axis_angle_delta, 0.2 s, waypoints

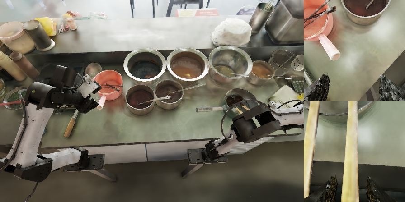R 107 -615 147, 31 2 -95, 5 -100 0, 34. L 200 222 305, 37 -32 -87, -75 -65 -8, 56. Camera -193 -22 959, 50 -3 -87, -6 -100 0

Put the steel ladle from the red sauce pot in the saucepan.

right position: -0.2 0.0 0.9; rotation: -0.81 -0.58 0.05 0.2; gripper: 3.5
left position: 0.0 0.0 0.0; rotation: 0.39 -0.65 -0.65 0.1; gripper: 5.6
